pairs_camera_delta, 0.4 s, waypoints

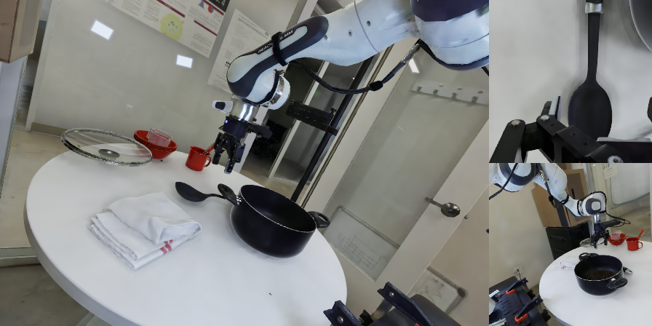R -77 18 745, -35 93 14, 51 31 -80, 86. Camera 336, 40 -89 -23

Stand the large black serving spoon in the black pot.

position x=-23 y=+87 z=+21 rotation rx=+0.2 ry=+0.1 rz=-0.3 grip=-33
